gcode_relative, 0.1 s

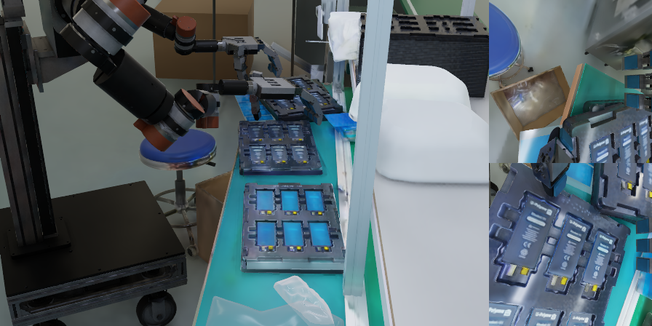R 618 -206 45, -6 6 -100, -82 57 8, 131, tips -101 -35 149, -156 -191 133, -128 -210 131, -99 -228 128. L 705 160 44, 5 -3 -100, 93 36 3, 109, tips -102 46 145, -137 174 141, -108 192 140, -76 201 139. Base. Camera -201 -1888 872, 34 81 -47, 92 -39 0

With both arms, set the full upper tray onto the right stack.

T1 G91 G1 X2.1 Y0.4 Z-2.0 A0.0 B0.0 C0.0 S132.5
T2 G91 G1 X3.2 Y-1.6 Z-0.2 A0.1 B-0.2 C-0.1 S96.9
T2 M100 (index) 2.1 -3.2 0.3
T2 M100 (middle) 1.8 -3.0 0.3
T2 M100 (ring) 2.1 -3.9 0.0
M100 (base) 0.0 0.0 0.1
